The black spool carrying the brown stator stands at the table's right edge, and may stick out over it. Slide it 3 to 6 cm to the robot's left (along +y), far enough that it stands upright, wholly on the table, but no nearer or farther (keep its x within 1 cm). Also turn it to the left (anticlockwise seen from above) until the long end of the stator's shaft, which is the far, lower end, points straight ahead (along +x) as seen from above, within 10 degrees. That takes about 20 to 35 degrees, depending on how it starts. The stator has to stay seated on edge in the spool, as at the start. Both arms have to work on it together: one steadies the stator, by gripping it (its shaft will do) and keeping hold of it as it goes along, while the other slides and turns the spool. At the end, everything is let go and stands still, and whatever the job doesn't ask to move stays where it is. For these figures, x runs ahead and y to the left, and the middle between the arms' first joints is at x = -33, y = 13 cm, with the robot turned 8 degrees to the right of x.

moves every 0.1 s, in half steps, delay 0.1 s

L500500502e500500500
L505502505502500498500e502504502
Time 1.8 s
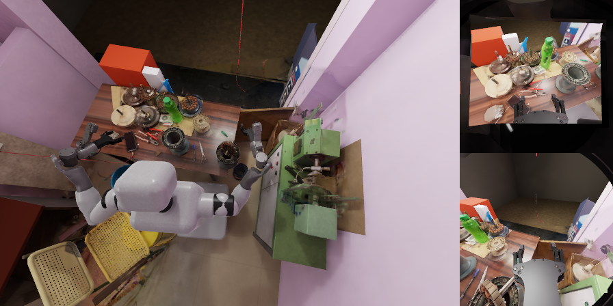C572 R526725370482526595598498519072e505754251 L334732354536559572590499456073e328733242

L509506511503500496500e506506501
L514510514503498494500e510510503
L519512520505498491500e513514504
L527512525506498487500e515516506
L532514530506498485500e517520508
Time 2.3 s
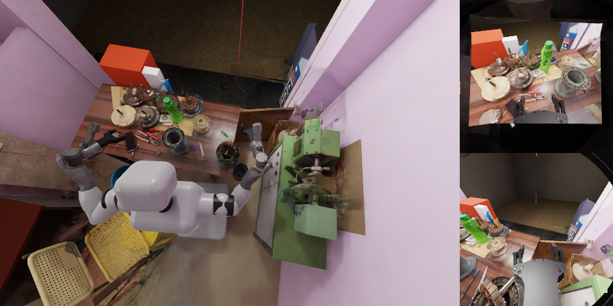C572 R526725370482526595598498519072e505754251 L337734358538554575590495457073e330736242

L536516534506496483500e519522510
L541516539508494481500e524524511
L547516540507494479500e526526511
L554516544507494477500e528526515
L558516545507494475500e530528516
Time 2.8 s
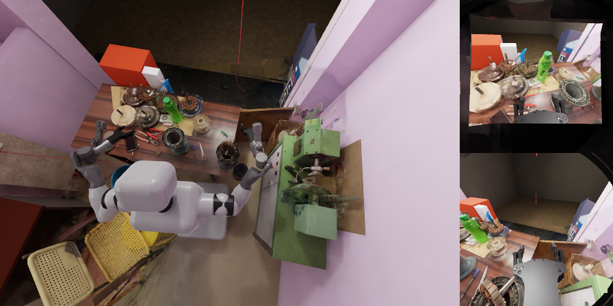C572 R526725370482526595598498519072e505754251 L347737367543543580590483461073e335741245

L564516544504492471500e532528518
L570516546502492469500e535528520
L578516545500492468500e537528524
L584516544496490466500e539528525
L590518541492492465500e542526527
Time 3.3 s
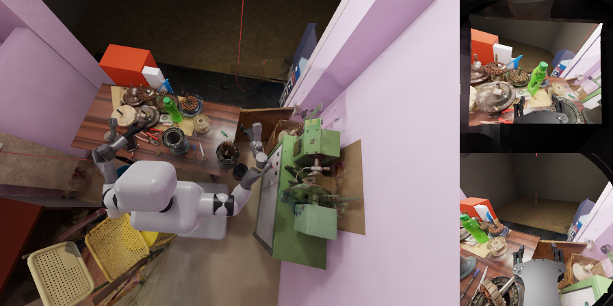C572 R526725370482526595598498519072e505754251 L361741378545530584587464467073e343747248

L597518536490494465500e542524529
L605520531488494465500e544522529
L616520524484496466500e546522529
L623522517478500466500e546520533
L632520508476504469500e547516535
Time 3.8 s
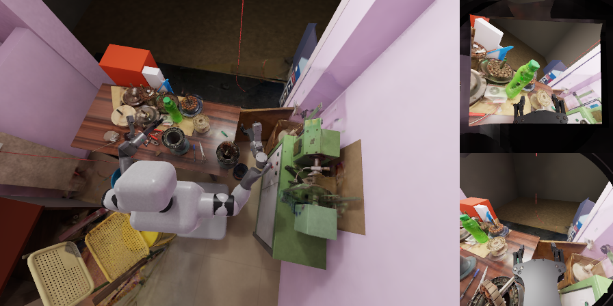C572 R526725370482526595598498519072e505754251 L388746387548526584571433480073e355753256

L637518497474506473500e546514533
L645518486471510475500e548512532
L650514473469514478500e546510533
L650510461470518482500e546508533
L649506449470520486500e544504531
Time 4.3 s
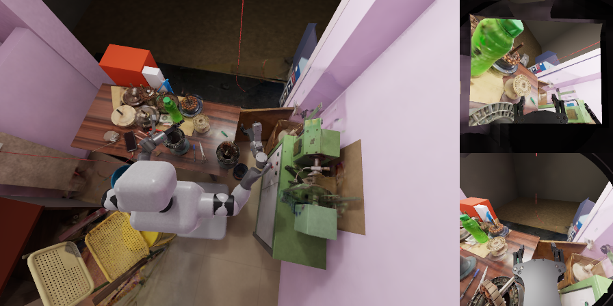C572 R526725370482526595598498519072e505754251 L423752383560535572553415496073e366756264

L645502438470522488500e544502529
L638500426473526491500e542502527
L627498420473528497500e540500527
L616496415476528499500e538498528
L606490412480528500500e535496524
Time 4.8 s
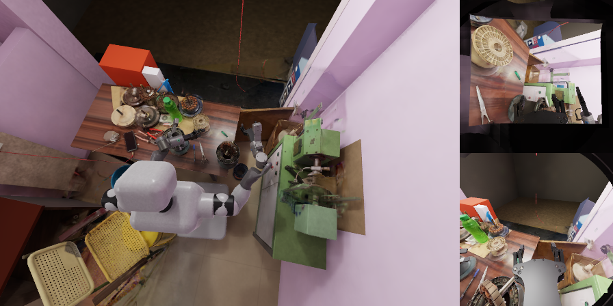C572 R526725370482526595598498519072e505754251 L457753365575546547548413509073e376757270

L592492410482528504500e533496520
L578490414484526504500e531496520
L565492419486524504500e526496517
L552494429489522505500e522496515
L541494439493520507500e520496516
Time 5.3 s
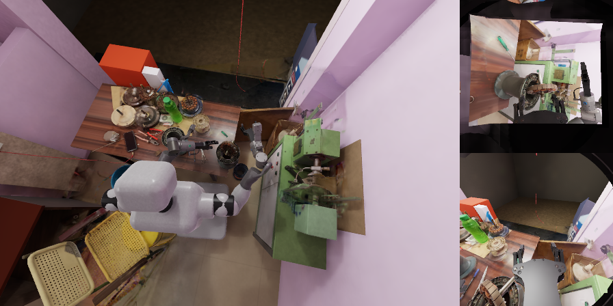C572 R526725370482526595598498519072e505754251 L477752343582554521553416511073e383756275

L530494452495516505500e516496512
L520494463496512502500e511498507
L512498480498506502500e509498505
L505498491e504498503
hold
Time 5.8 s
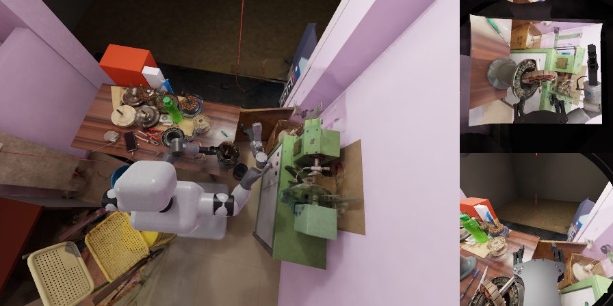C572 R526725370482526595598498519072e504754251 L482751334581557510557418508073e386755277

hold
hold
hold
R501508492497500508463
R502516484496498515463
R506530469493498525473
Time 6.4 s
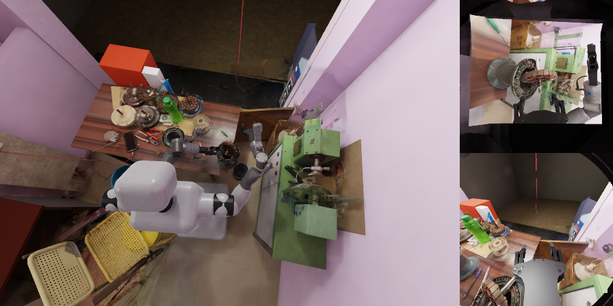C572 R526725369481526595598500519062e504754251 L483751334581557510557418508073e386755277

R507540461490498535492
R509544457489500538500
R509544457487500538500e498498464
R507544457487498538500e505496457
R509548457486498534500
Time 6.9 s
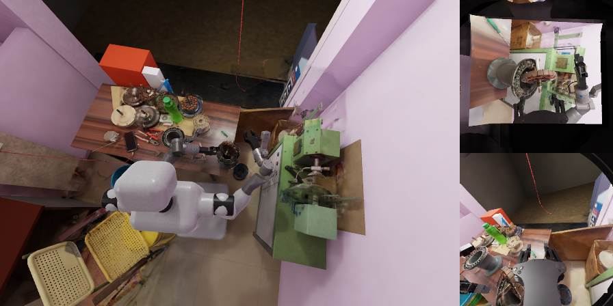C572 R526734359470525592592533521036e501754245 L483751334581557510557418508073e386755277

R505546457488498536500
R501544458489498538500
R501544456489498538500e502490453
R499544456488500536500e508488449
R500552454484498534500
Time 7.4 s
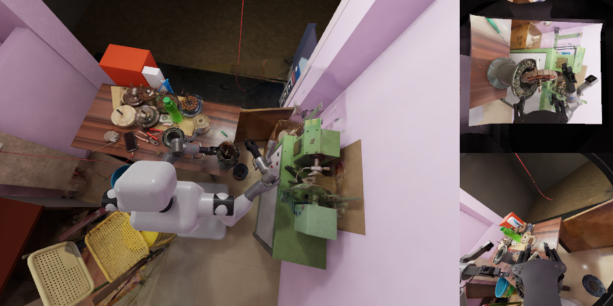C572 R526743349459521589575563520036e500753237 L483751334581557510557418508073e386755277

R497548456486498536500
R495546458487498538500
R491544459489498538500e503486459
R491542459489498538500e508482455
R488550455484496536500
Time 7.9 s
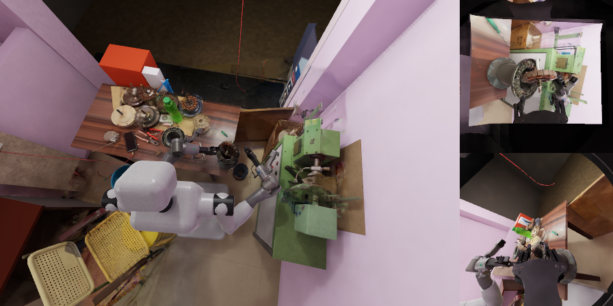C572 R524753339451515586550585514036e500750228 L483751334581557510557418508073e386755277

R485548458486496536500
R483550458486496536500
R489532473491498521500
R489530475490498517500
R487524475493498523500e517480472
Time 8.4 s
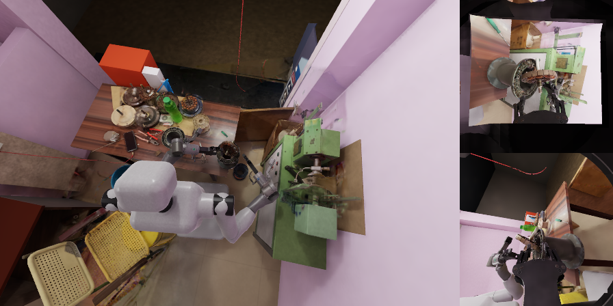C572 R521761331446507584525597508036e503746219 L483751334581557510557418508073e386755277

R487534473491498523500
R492524483493498511500
R492514487495498511500
R490512487496498513500e524480479
R490516487495498511500e527478476
